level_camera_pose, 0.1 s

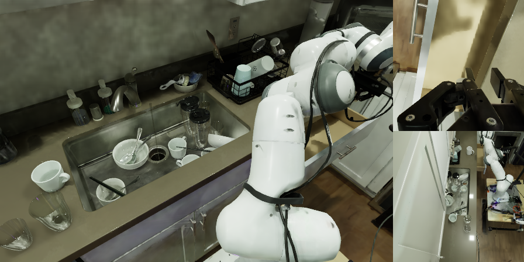R 645 594 820, 1 98 20, -74 -13 66, 28. Camera 705, 0 69 73, 100 0 0
R661649455501598520426487566028

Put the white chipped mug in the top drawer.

R646640464506598519421493561028
